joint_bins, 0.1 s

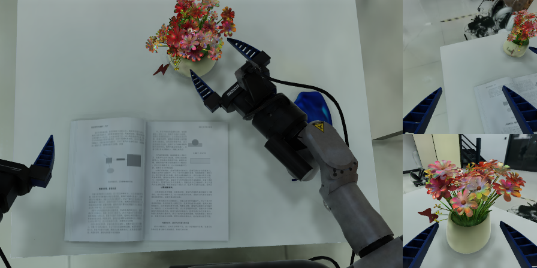R joints -19 -19 25 -68 47 -17 -26, 512 -41 91, 77 61 -20, 62 -79 0, 102. L joints 16 14 35 -143 -125 -77 -64, 339 313 235, 79 -22 -58, -27 -96 0, 102. Camera 171 6 1043, 19 -1 -98, -6 -100 0

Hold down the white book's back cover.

129 127 128 127 128 128 128 255 128 128 128 128 128 128 128 255
